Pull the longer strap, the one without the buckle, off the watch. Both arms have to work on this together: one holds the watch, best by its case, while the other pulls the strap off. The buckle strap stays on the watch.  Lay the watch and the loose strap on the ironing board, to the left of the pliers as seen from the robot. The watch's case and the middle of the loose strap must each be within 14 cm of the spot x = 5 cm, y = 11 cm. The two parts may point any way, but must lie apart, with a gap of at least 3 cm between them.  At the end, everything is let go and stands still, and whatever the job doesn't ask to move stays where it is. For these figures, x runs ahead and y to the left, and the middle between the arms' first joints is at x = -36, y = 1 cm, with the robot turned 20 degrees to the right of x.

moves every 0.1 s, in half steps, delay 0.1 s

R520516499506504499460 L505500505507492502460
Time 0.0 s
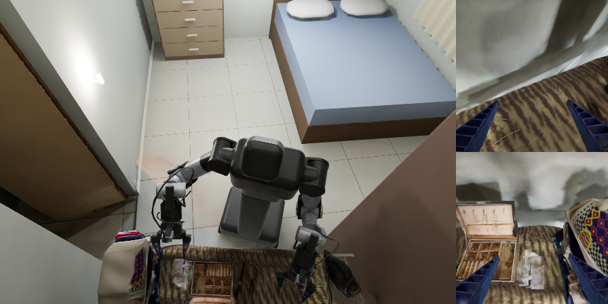C556 R440806318501558418400500499104e438808417 L570838284470558424407500538103e607833385

R541534498510508500460 L511502510514486505460
R559540498512506499460 L511496512514484507460e516494473
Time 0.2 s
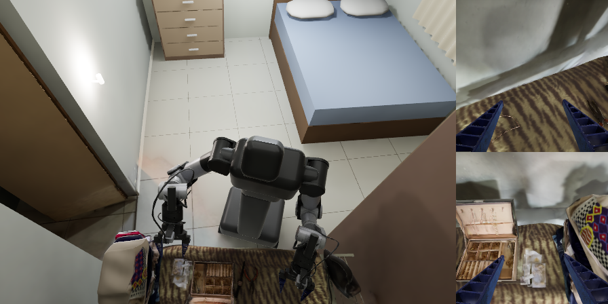C556 R442808318499560420400501502080e439808417 L571839285472561426406498534080e607833384

R565540498514506499462e487482482 L513498511514482507474e527492469
R563536497512506499474e481472480 L513498511515482504487
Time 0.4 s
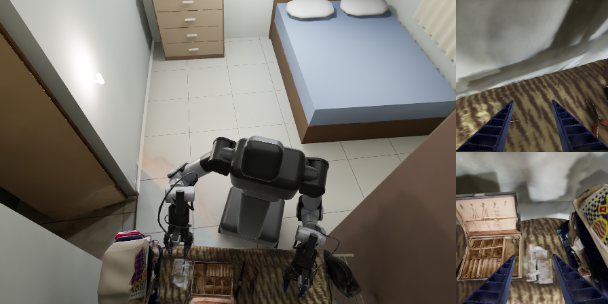C556 R448812318497564423400502506050e439808414 L572839286475564427404493527054e607833381

R562536501513506501490 L511498512516482506500
R564536503515508501500 L511496512514482507500e517490467
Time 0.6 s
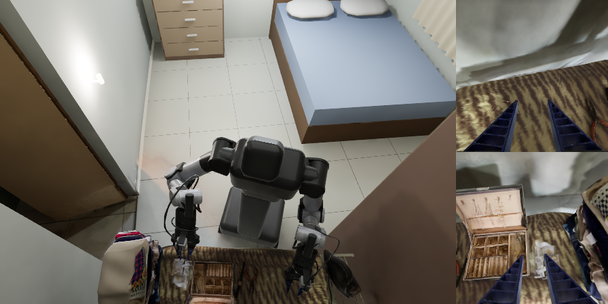C556 R455818318493568427401502510032e438806411 L574839288479569431402489518046e608832377

R566532500514506499500e496478450 L513498513516482506500e528486464
R568532502514506499500e495472448 L513498513515484504500
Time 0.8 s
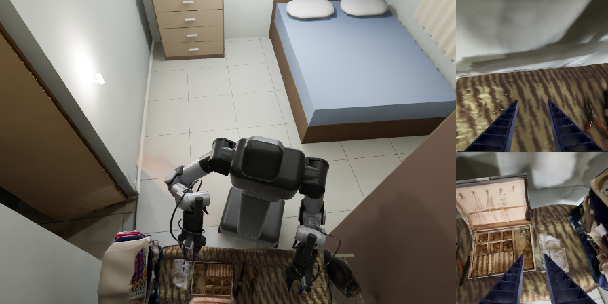C556 R463821318492572431401502514032e438804405 L576839289483573434402486510046e609831374

R563534505515506501500 L511498512516482506500
R567532504513506501500 L513500511516482506500e559470457
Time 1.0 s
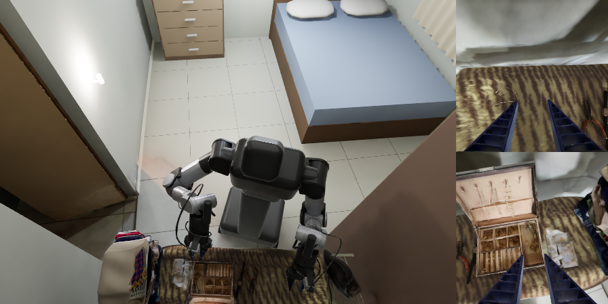C556 R467824318490575434401502516032e438803401 L577839290484575436401484505046e611830371

R565530505512508499500e515478437 L513500511516482506500e619440440
R567530504514508499500e500448434 L519502512515482503500
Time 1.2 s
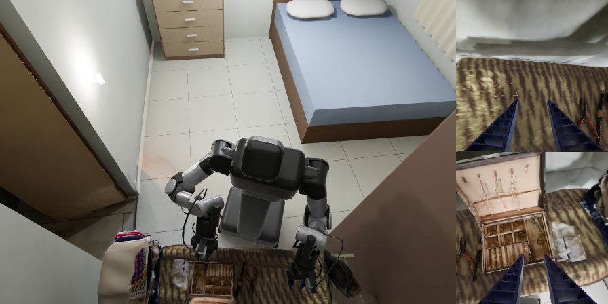C556 R476828319489579439402502521032e441801393 L578839292487580441402479494046e620824366

R559530504515506501500 L515500511515484503500
R561530506509502502500 L515502513515484504500e560440459
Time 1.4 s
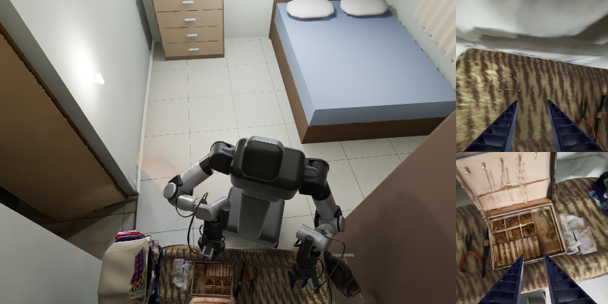C556 R482831320487582444403501524032e442798387 L579839294489583445403478486046e629818361

R565532507e522482456 L517502510515482504500
R564530507 L515502511515482504500
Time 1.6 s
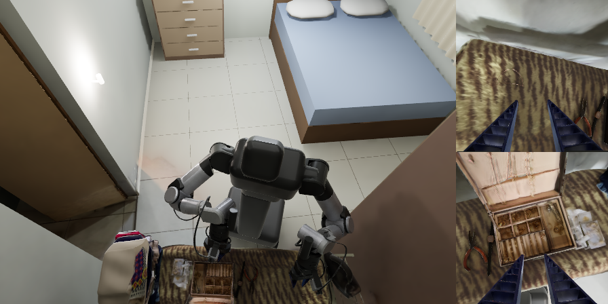C556 R487834320487582445403501524032e444796383 L581839295490585448405477481046e632814358

R562530508 L513500513515482504500e533452474
R564534509 L517500512517482504500e531452476
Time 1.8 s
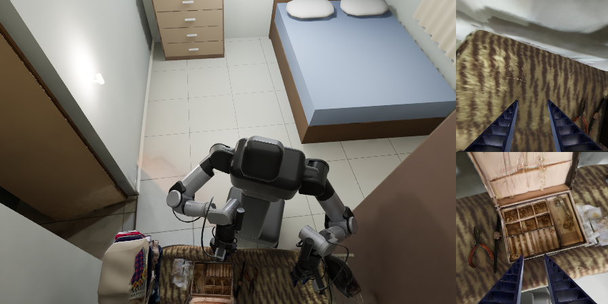C556 R493837321487582445403500524032e447796379 L582840296492588453407476472046e635810356

R560532508 L515500511515482504500
R560534508e537496464 L515500511516482506500
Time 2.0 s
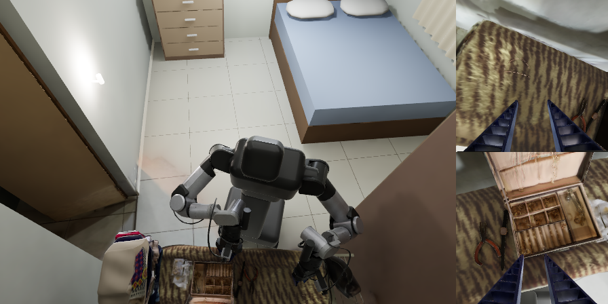C556 R502841322487582445403501524032e452796374 L584840298493591459410477463046e638805353

R560538508e541498467 L515500513516482506500e520468489
R558538509 L517498510515480504500e520466489
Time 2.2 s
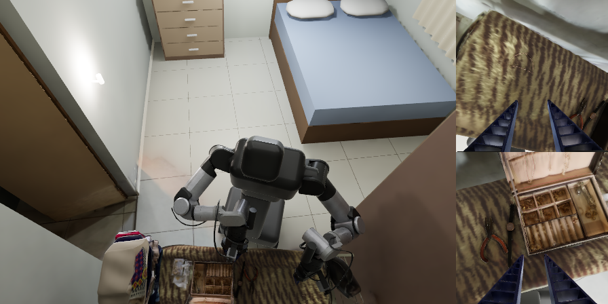C556 R506844323487582445403501524032e455796372 L585840299493593464413477457046e639804353

R551542508 L515500511515482504500
R543542506e534498479 L513500509514484505500
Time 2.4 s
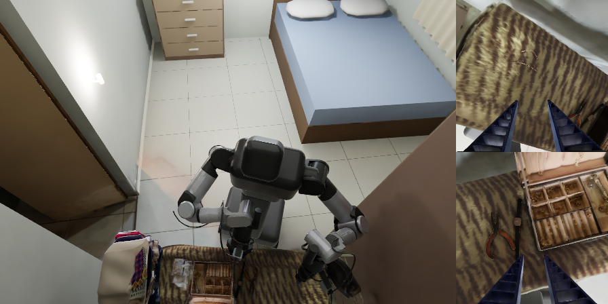C556 R513849323487582445403500524032e460797369 L587840301494595470417478448046e641800352

R535538508e525486477 L510500508512486505500e517472496
R526528504 L510500506509488504500e524464496
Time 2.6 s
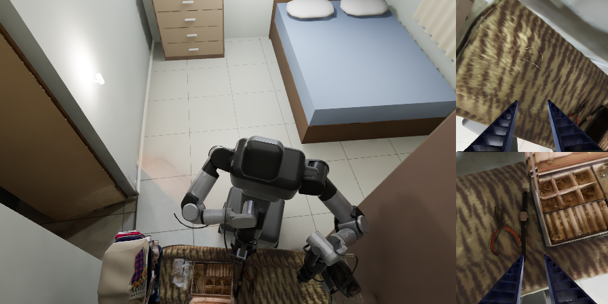C556 R516852324487583445403501524032e463798368 L588840302493596473420479444046e642799351

R517520502 L509500504506492501500
R511518502e509482486 L505500505506496501500
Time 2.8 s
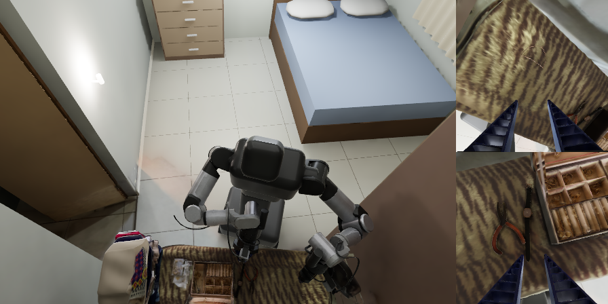C556 R519855324487582445403500523032e465797366 L589840303493597476423480440046e644796351

R507520502e504476485 L505500503505496503500e516470498
R501516498 L504498501505494503500e522460499
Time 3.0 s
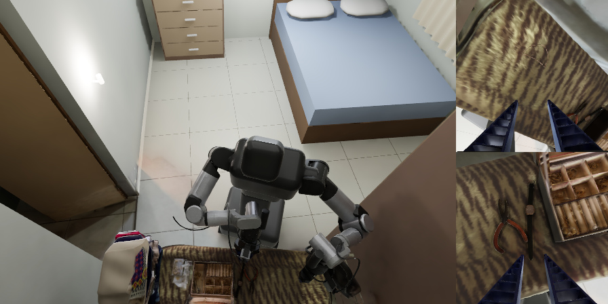C556 R520857325487583445403501524032e465796365 L589840303493597478423480439046e645795351

R500514498 L507500502504494499500
R504512499
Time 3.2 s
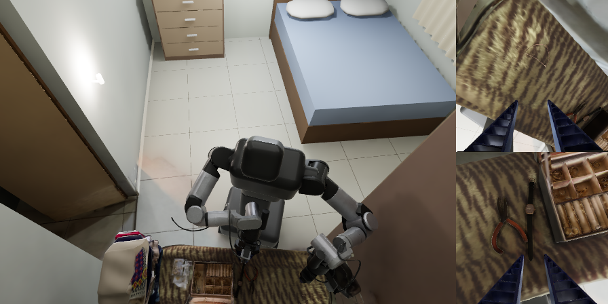C556 R520858325487582445403500524032e466795365 L589840303493597479425481437046e647791351

R505514503e507478486 L503500503502498501500e514468499
R503514503e506472482 L503500503504496501500e518456500
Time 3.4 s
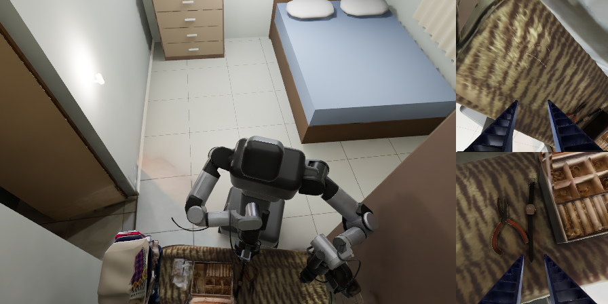C556 R521860325487583445403500524032e466794364 L589840304492598480425481436046e647789351

R499508496 L506500501
R500508498 L502500501502498501500
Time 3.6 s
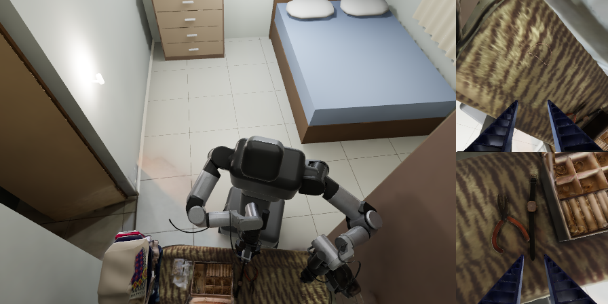C556 R521861325487583445403500524032e467792363 L590840304493598481426482435046e649786350

R502504500 Le508480500
Re502490493 Le506480501
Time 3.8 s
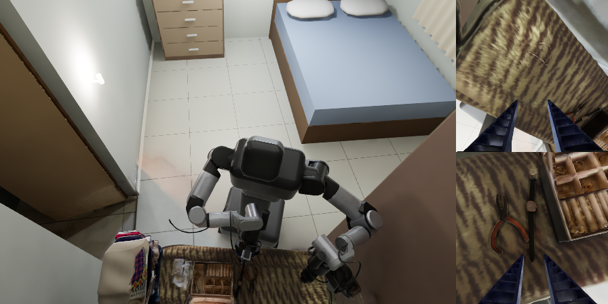C556 R521861325487582445403500524032e467791362 L590840304492598482427481434046e649784350

Re502490493
hold
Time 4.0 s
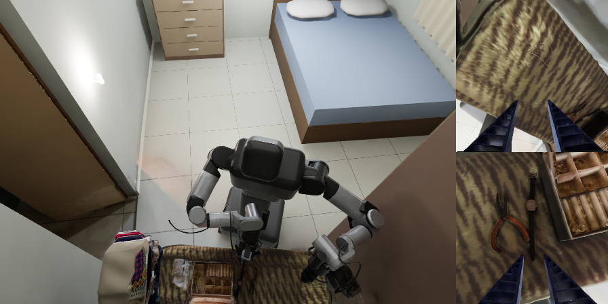C556 R521862325487583445403500524032e467791362 L590840304492598482427482434046e650783350

hold
hold
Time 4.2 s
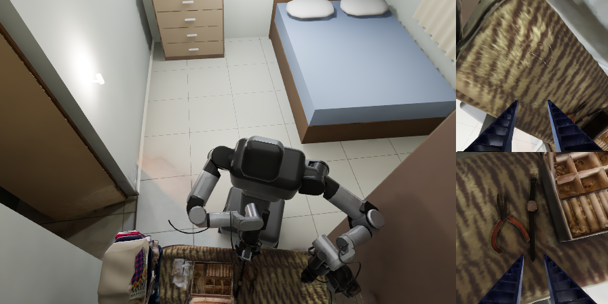C556 R521862325487582445403500524032e467791362 L590840304492598481427482434046e650783350

hold
hold
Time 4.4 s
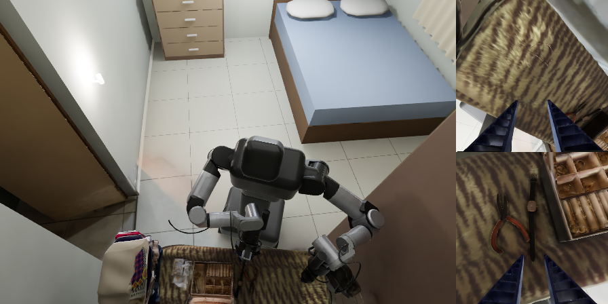C556 R521862325487582445403500524032e467791362 L590840304492598482427482434046e650783350

hold
hold
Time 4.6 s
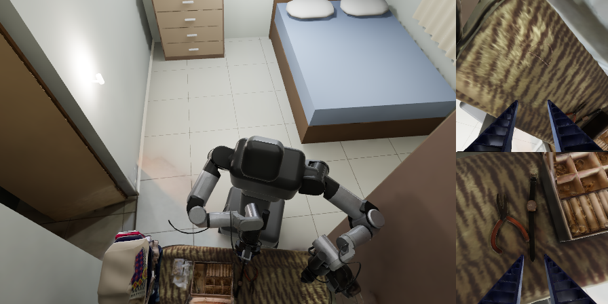C556 R521862325487582445403500524032e467791362 L590840304492598482427482434046e650783350

R500504498
R501508496
R501508494
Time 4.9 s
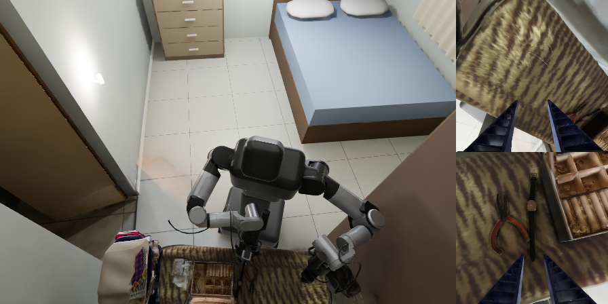C556 R521862324486582445403500524032e467791362 L590840304492598482427482434046e650783350

R501510498e506486490
R501512498e506482490
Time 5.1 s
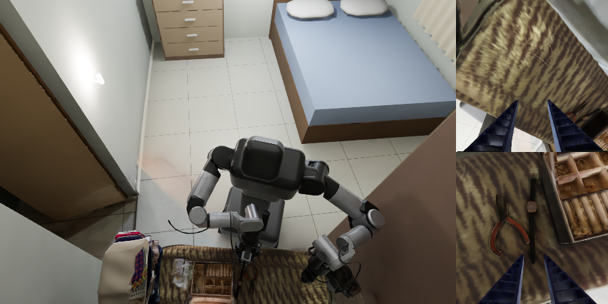C556 R521863324487582445403500524032e467790362 L590840304492598482427482434046e650783350

R499508494
R499510496
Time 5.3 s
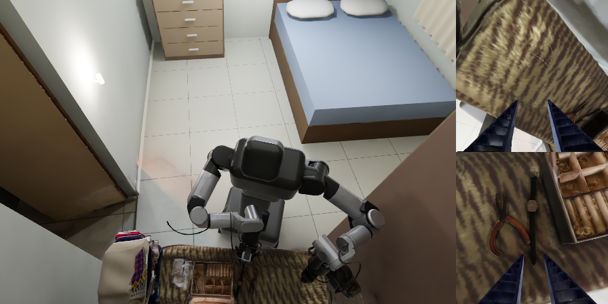C556 R521864323487582445403500524032e468789361 L590840304492598482427482434046e650783350

R501508498
R502510500
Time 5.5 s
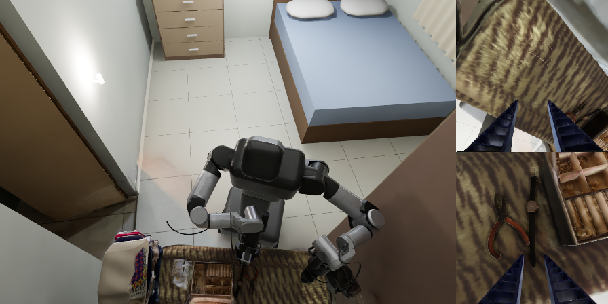C556 R521865323486582445403500524032e468789361 L590840304492598482427482434046e650783350

R502512501e507494494
R502514501e507492494
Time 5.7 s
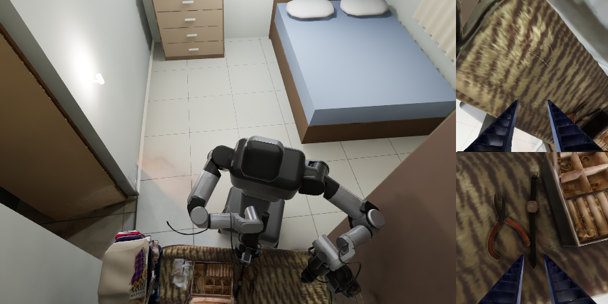C556 R521866323487583445403500524032e468788360 L590840304492598482427482434046e650783350

R501510498
R500508500
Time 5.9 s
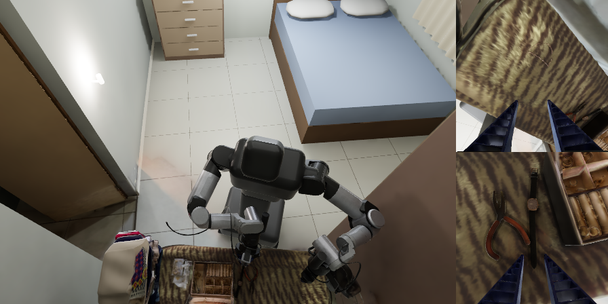C556 R521867323486582445403500524032e469788360 L590840304492598482427482434046e650783350

R500508500
R502510501
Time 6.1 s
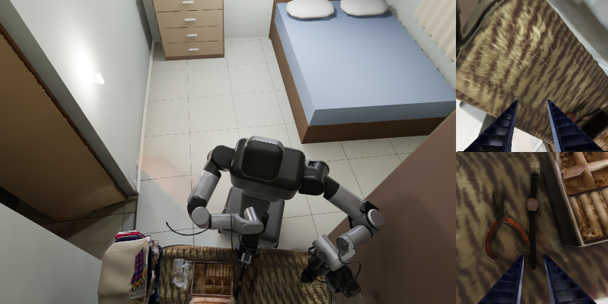C556 R521868322487582445403500524032e469788360 L590840304492598482427482434046e650783350

R502512501
R503512503
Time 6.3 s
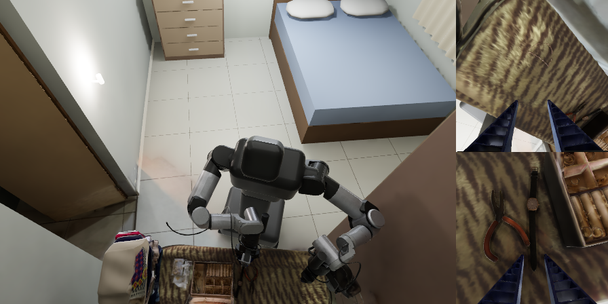C556 R521869322487582445403500524032e469789360 L590840304492598482427482434046e650783350

R501512504
R501512504
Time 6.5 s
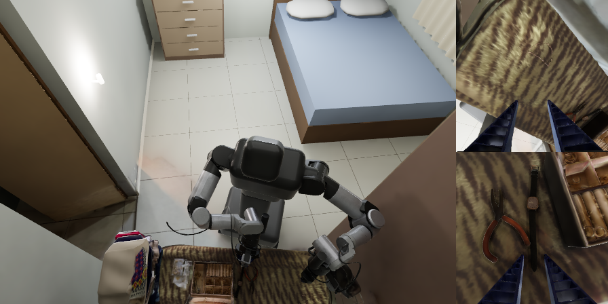C556 R521870323486582445403500524032e469789360 L590840304492598482427482434046e650783350

R500510502
R500510502e505496497
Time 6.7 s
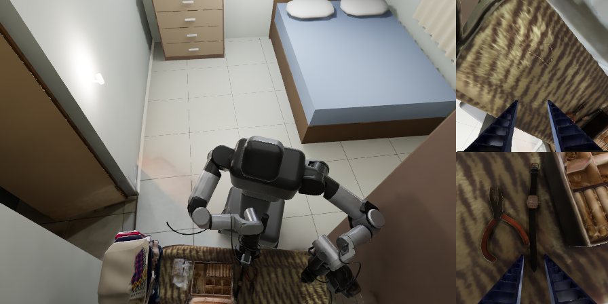C556 R521870323486582445403500524032e469789360 L590840304492598482427482434046e650783350

R502506501e505494497
R500500500
